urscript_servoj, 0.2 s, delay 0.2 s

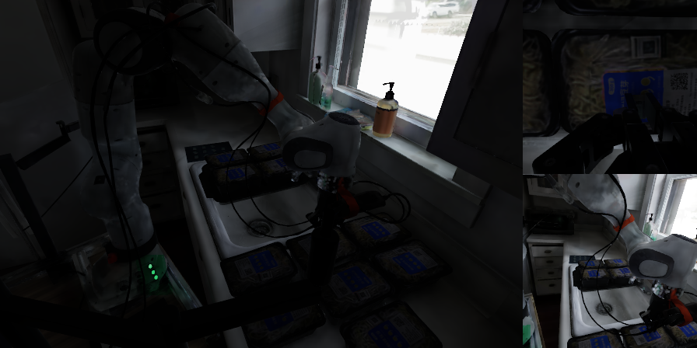R joints -26 8 -12 -129 2 138 -114, 419 -334 106, 0 0 -100, -96 27 0, 16. Camera -92 -675 673, 54 66 -53, 78 -63 0
servoj([-0.4591, 0.1387, -0.2109, -2.2529, 0.0427, 2.4020, -1.9817])
rq_move(210)

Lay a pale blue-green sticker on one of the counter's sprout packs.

servoj([-0.4579, 0.1650, -0.2080, -2.2520, 0.0526, 2.4244, -1.9856])
rq_move(254)
